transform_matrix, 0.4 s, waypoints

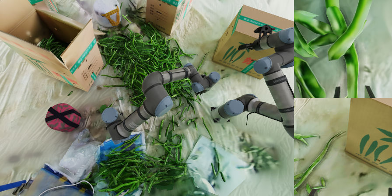R 368 -517 401, 47 -1 -88, 0 -100 1, 87. L 188 -286 37, 0 -1 -100, 14 -99 1, 34. Camera -261 245 1196, 35 -6 -93, -7 -100 4
right matrix: 0.884 0.004 0.468 0.368 0.010 -1.000 -0.010 -0.517 0.468 0.014 -0.884 0.401; gripper: 0.087
left matrix: 0.990 0.143 -0.002 0.188 0.143 -0.990 -0.008 -0.286 -0.003 0.008 -1.000 0.037; gripper: 0.034

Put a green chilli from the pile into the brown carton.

left matrix: 0.992 0.125 0.006 0.205 0.125 -0.992 -0.005 -0.286 0.005 0.005 -1.000 0.015
